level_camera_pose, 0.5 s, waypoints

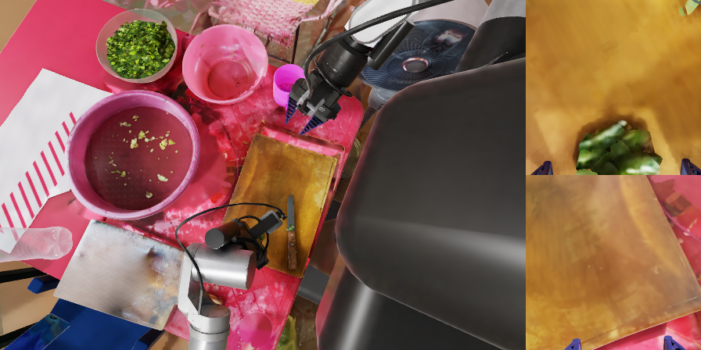R 81 689 271, -45 75 -48, -79 -8 61, 45. L -21 801 -6, 25 95 19, 62 -1 -79, 70. Camera 841, 0 98 21, 100 0 0
R520672318455575452421492561045 L495700249525595519562499421070

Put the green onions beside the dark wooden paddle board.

R520675302466578448412493547044 L495701249525595519562500421000
